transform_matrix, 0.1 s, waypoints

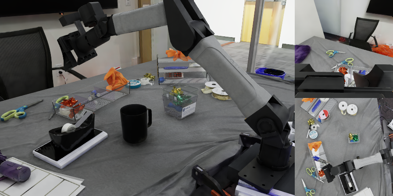R 662 129 196, 86 25 -44, 32 -94 8, 65. Camera -168 542 440, 68 -62 -39, -68 -73 -2
matrix: 0.399 0.319 0.860 0.662 0.212 -0.944 0.252 0.129 0.892 0.082 -0.444 0.196; gripper: 0.065

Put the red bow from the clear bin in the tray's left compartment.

matrix: 0.585 0.261 0.768 0.610 0.165 -0.965 0.202 0.120 0.794 0.009 -0.608 0.184
